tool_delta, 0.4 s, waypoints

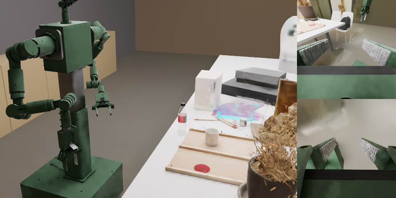R -405 877 1380, 0 100 0, -60 0 -80, 65. L -309 831 1954, 19 38 -91, -98 0 -21, 85. Base. Camera 959, 0 34 94, 100 0 0

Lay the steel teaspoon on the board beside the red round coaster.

R501499500500500500501 L499500500500500500500 B519502507
